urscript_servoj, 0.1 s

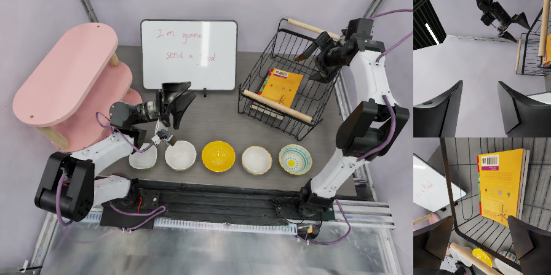R joints -10 104 101 -48 -23 33, 460 -297 239, 62 29 -73, -35 -73 -59, 86. L joints -15 65 23 73 64 66, 245 100 332, 13 -96 23, 10 -22 -97, 50. Camera -187 28 887, 46 2 -89, 6 -100 0
servoj([-0.1719, 1.8230, 1.7588, -0.8321, -0.3955, 0.5808]) # right
rq_move(0) # right
servoj([-0.2581, 1.1265, 0.3981, 1.2761, 1.1161, 1.1466]) # left
rq_move(108) # left

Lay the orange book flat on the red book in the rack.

servoj([-0.1730, 1.8191, 1.7523, -0.8211, -0.3987, 0.5818]) # right
